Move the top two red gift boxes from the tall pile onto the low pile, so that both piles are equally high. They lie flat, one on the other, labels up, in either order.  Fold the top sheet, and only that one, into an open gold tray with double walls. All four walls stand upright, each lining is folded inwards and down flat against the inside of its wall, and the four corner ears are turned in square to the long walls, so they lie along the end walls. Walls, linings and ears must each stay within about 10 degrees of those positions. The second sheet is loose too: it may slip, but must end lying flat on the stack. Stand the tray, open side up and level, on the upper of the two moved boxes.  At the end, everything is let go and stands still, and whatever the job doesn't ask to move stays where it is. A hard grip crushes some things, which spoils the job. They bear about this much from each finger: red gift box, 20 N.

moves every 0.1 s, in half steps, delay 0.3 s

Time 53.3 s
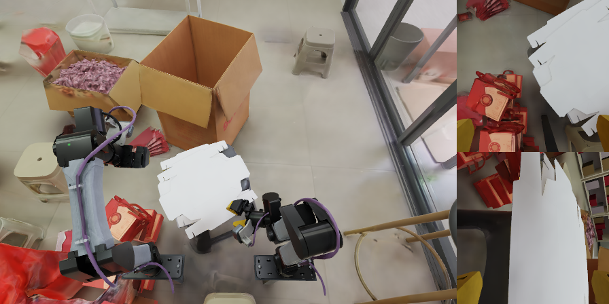C557 R500729323412542523471414542080 L422660348504589545600500493092

R498500493
R501502496
hold
hold
hold
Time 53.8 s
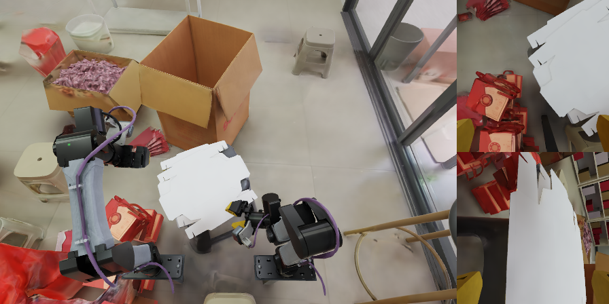C557 R499728322410539521472414542080 L422660348504589545600500493092

hold
R499502504
R499502506498502501500
R487506511
R473508516
R451512523
R439512538510506502500
R450500549516510504500
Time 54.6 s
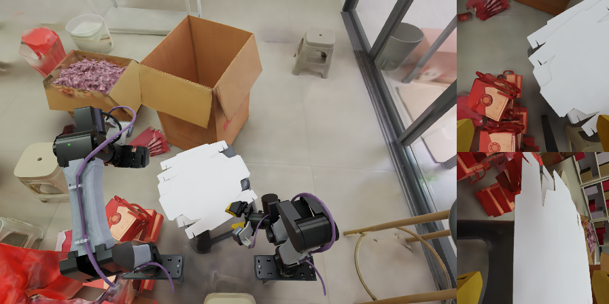C557 R498730320410540518472415545080 L422660348504589545600500493092

R452490560519514505500
R454486559519516505500
R452496550516512504500
R466500543512512503500
R480496540510514502500
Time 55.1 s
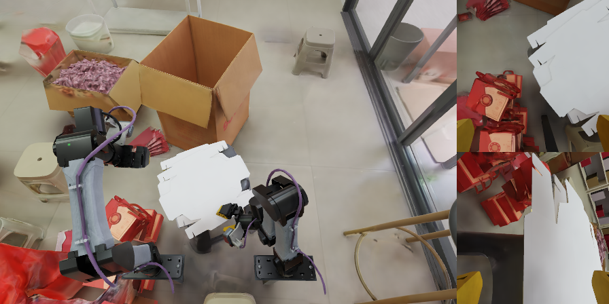C557 R489735320410541514470417547080 L422660348504589545600500493092

R487490536510512502500
R490490531510510502500
R491492527510508501500
R495492521508508500484
R498490518508508500484
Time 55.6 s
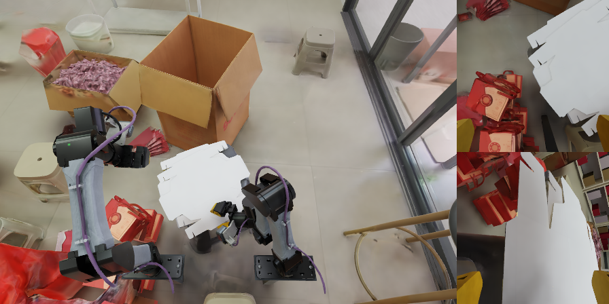C557 R484736323410540516471416546080 L422660348504589545600500493092

R500486515508508500474
R501484511508508500482
R501480511508508500474
R501478513508506502483
R500478515508506502476
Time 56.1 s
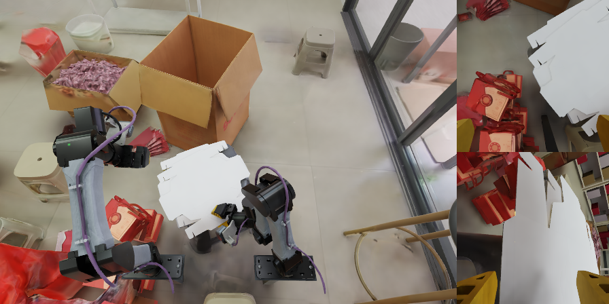C557 R484736323410540517471416546052 L422660348504589545600500493092

R501482513504506499484
R503484511502506499476
R503484511502506499483
R504494509501506496495
R507506506498506493500
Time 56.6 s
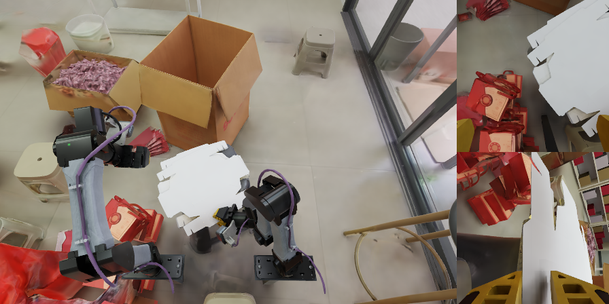C557 R484732323409537518473414543011 L422660348504589545600500493092

R506504508497506495500
R504504507499506496500
R504506507499506496499
R504506507499506496499
R504504507499506496499
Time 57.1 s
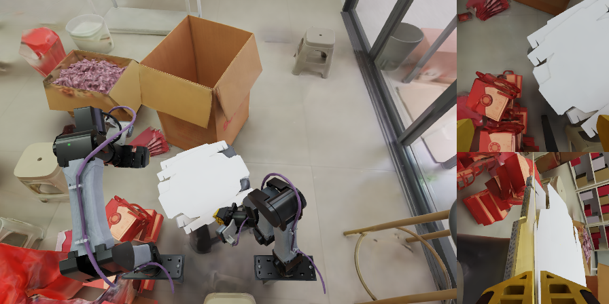C557 R484730323409537518474413542001 L422660348504589545600500493092

R504504507499506496499
R504504507499506496499
R502506507
R503506505
R501504504
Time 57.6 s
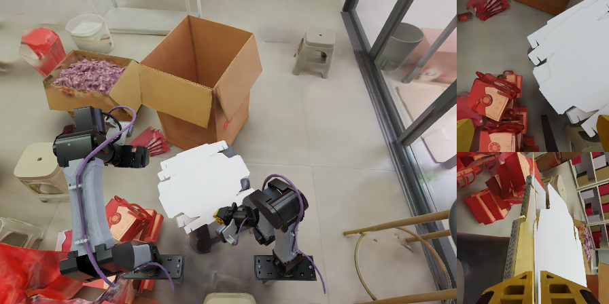C557 R484730323409537519473414543001 L422660348504589545600500493092

R501504504
R501504502
R501504502
R501504502
R501504502
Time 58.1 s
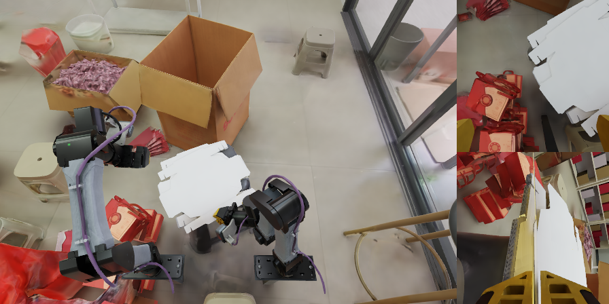C557 R484730324409538519473414543001 L422660348504589545600500493092

R501504502
R501504502
R501504502
R501504502
R501504502
R501504502
R502504500
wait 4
R498498500485502492506
R497494497471502482500
R495492495459504475500
R494496482451504473500
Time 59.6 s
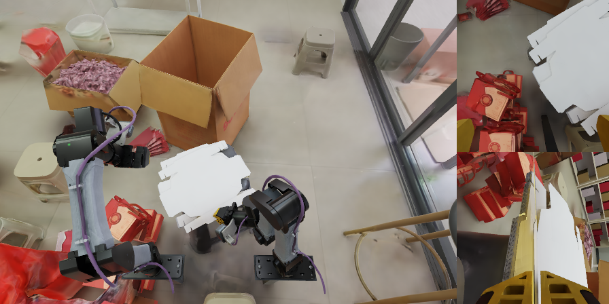C557 R484730324410538520473414543001 L422660348504589545600500493092

R492504465443502473500
R493508455439504472500
R494510449437506472500
R496512441435506471500
R499514438435508473500
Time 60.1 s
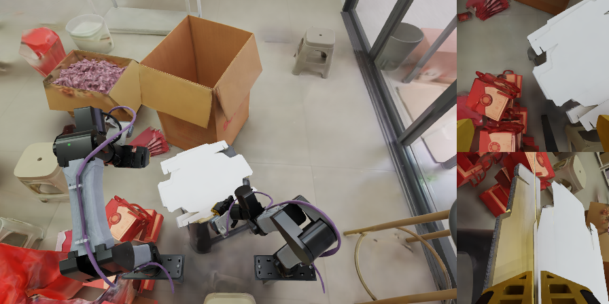C557 R482726327417553519467427560002 L422660348504589545600500493092

R503514433433508473500
R503514431430508474500
R504516427428508476500
R504518427425506477500
R506520427423506477506
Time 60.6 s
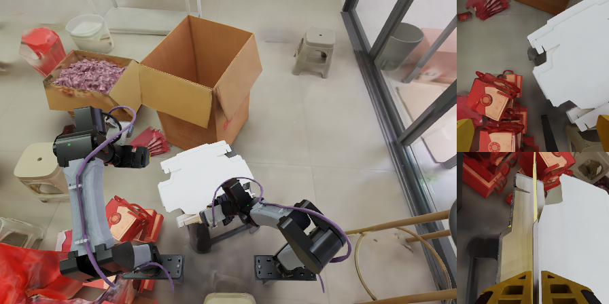C557 R478724326428569509467455583003 L422660348504589545600500493092

R506520425421504478500
R507516423419502479500
R506512425416500483500
R507508430415498485500
R507504438415498487506
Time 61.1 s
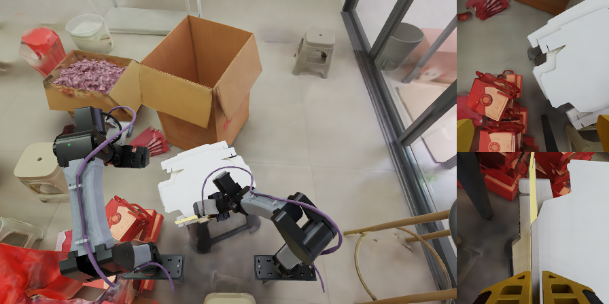C557 R476726325436577496472481594004 L422660348504589545600500493092

R508502442414496489500
R510502443414496489500
R512502443414496489500
R513502441417494487500
R515500442417494487500
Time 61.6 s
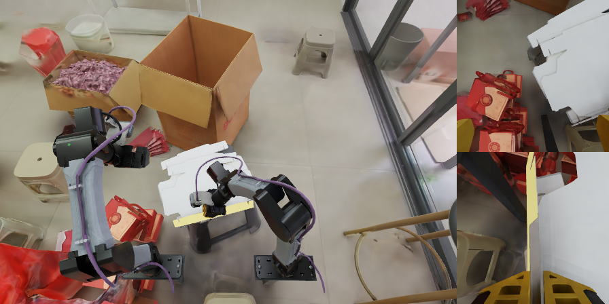C557 R475728325444577471476518595005 L422660348504589545600500493092

R514500446419494486500
R512498452423496487500
R511492457442496494506
R510486461461498498500
R506482467476498504500
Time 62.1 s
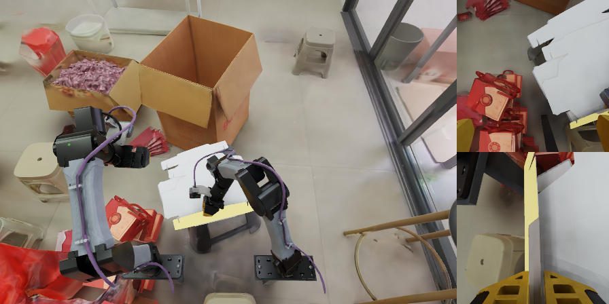C557 R474731325451565442481557580006 L422660348504589545600499493092

R500480477485500509500
R494480482487500511500
R494482484487502511500
R491482487489502512500
R488484491491504510500
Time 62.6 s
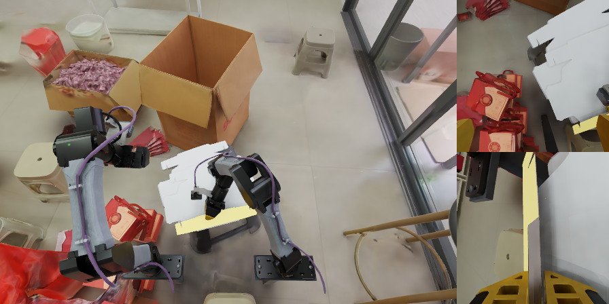C557 R477732321456558431483570570007 L422660348504589545600499493092

R487484495493506511500
R488488497494506509500
R490490499496504507500
R491492502499502506500
R493496502
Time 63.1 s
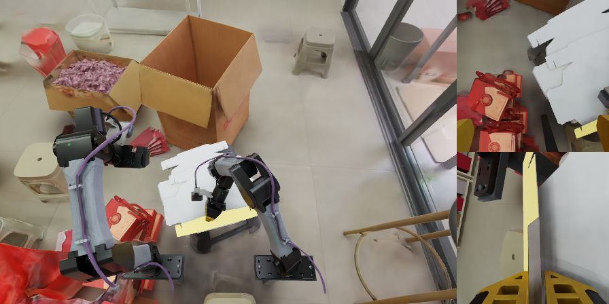C557 R477731319455554429482572567007 L422660348504589545600499493092

R497498503
R497500503
R497500503
R499500504
R499500504
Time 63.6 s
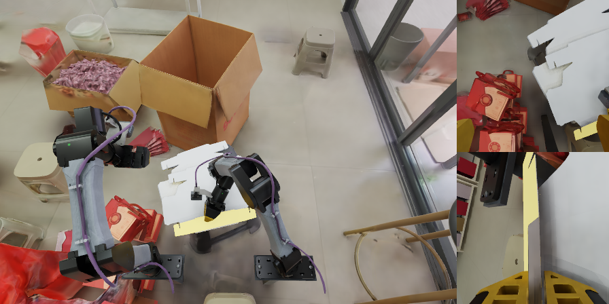C557 R476730319453552429481573566007 L422660348504589545600499493092

R499500504
R499500504
R499500504
R499500504
R499500504
R499500504
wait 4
R501498496500500498514
R502494492500500498509
R505490489500500498520
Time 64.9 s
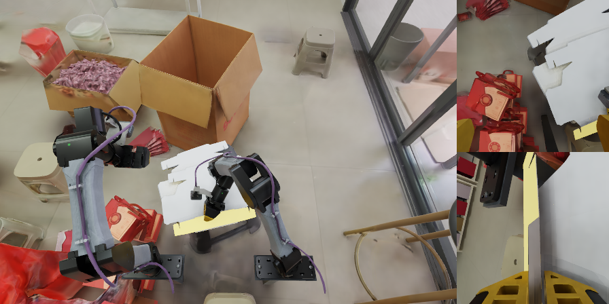C557 R476729319453552429480573566007 L422660348504589545600499493092

R506486485500500498513
R506486485500500498513
R506484485500500498506
R501474494502500500508
R499466504502500500505
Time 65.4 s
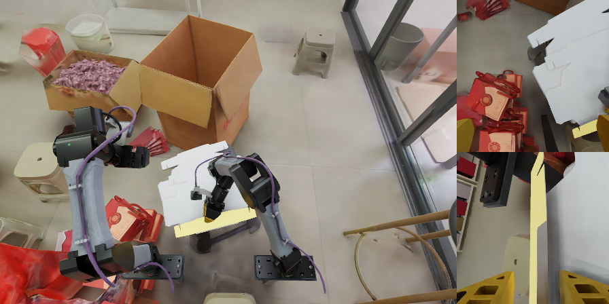C557 R476729319453552429481573566031 L422660348504589545600499493092

R493446521502500500513
R488428538504500501510
R492440531502500499506
R504464509
R517484492494500492500
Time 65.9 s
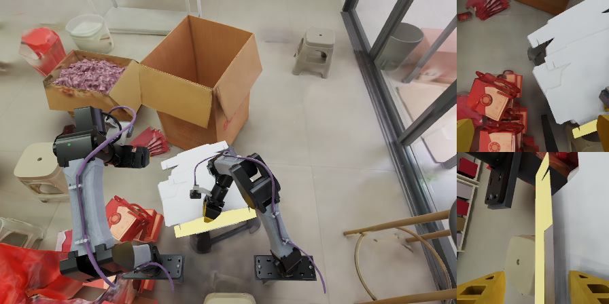C557 R475726321453552429480572566046 L422660348504589545600499493092

R515492491495500495500
R514494495
R511494497
R511496499
R507496498
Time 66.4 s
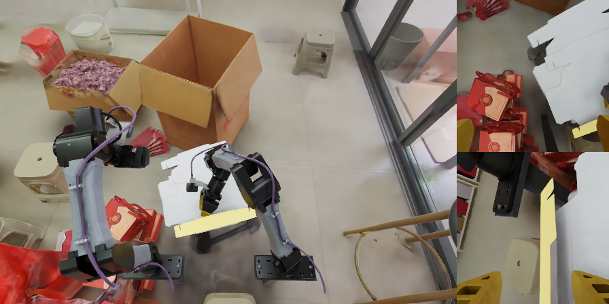C557 R473720323453552429479572566049 L422660348504589545600499493092

R505498497
R503498497
R503498497
R502496499
R500496500
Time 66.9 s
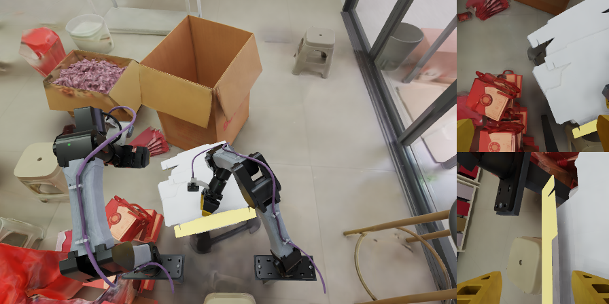C557 R474720324453552428480573566049 L422660348504589545600499493092

R500494500
R500496500
hold
hold
hold
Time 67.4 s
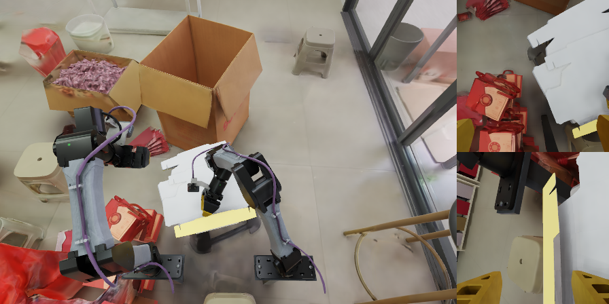C557 R474720323453552428480573566049 L422660348504589545600499493092

hold
R496516509516498500510
R493532521531496500510
R490544531546496499514
R484552539553496501509
R481554536555496504505
R477554533554496505500
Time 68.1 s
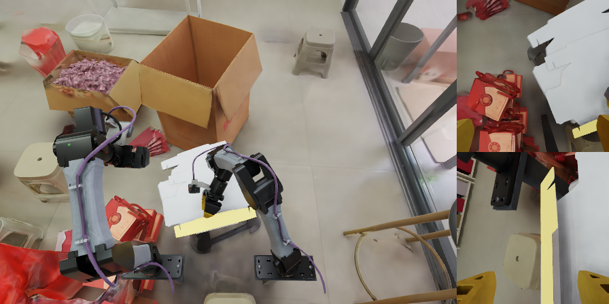C557 R476721323455556431480569570060 L422660348504589545600499493092

R476546531556498508495
R475536533559500513495
R473526534564502518490
R470522538565504520493
R465516541555504520495
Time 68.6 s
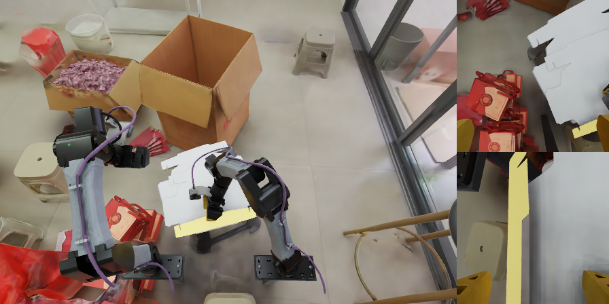C557 R477729324458573447477548585064 L422660348504589545600499493092

R462510544545504518500
R463498542543504511500
R467486531545504503500
R471474524552504497500
R472468520557504494500
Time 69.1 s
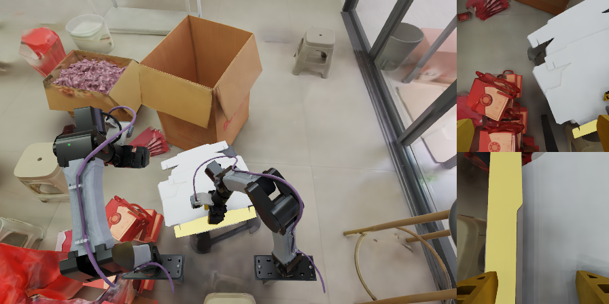C557 R477733325454582467474522594055 L422660348504589545600499493092

R477466519560508490495
R478468523561510488495
R480472522560512490500
R482474520562514493500
R486482513562518499500
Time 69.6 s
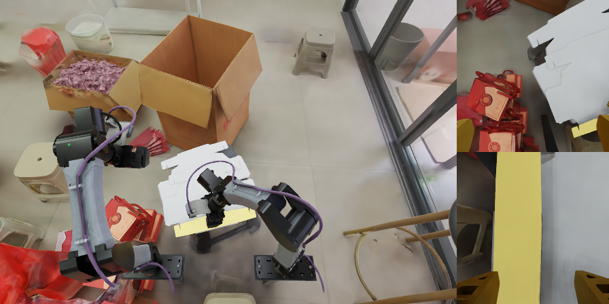C557 R477727321462592492470496595051 L422660348504589545600499493092

R483482508565520504500
R482482506565522510500
R475476508568522515500
R471472509569524520500
R469468509569524521500
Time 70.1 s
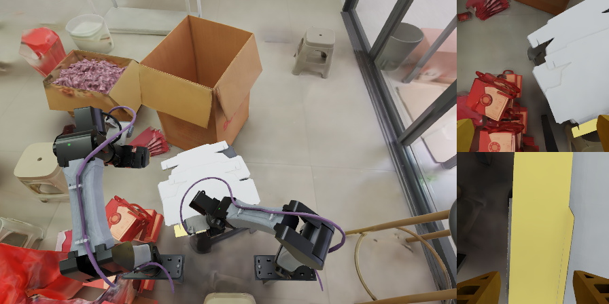C557 R480727316472594518467473590051 L422660348504589545600499493092

R470472513568526525507
R475476518567528527507
R477484525563530530508
R477492527557528529500
R477492525550526529500
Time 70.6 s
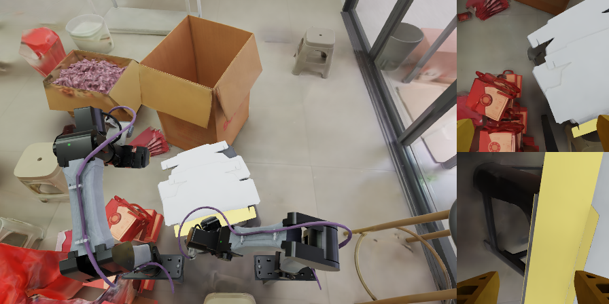C557 R482728309475581553466441574057 L422660348504589545600499493092

R472484522538522530500
R471482517533518531505
R474486514531516531505
R477496509534516527500
R482500506535514525500
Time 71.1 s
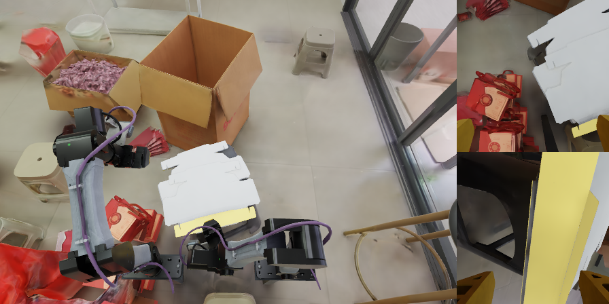C557 R483730311479565573473424560062 L422660348504589545600499493092

R480492507528514528500
R477484509522512528500
R475480508515510529500
R476484506512508526500
R476488504511506523500
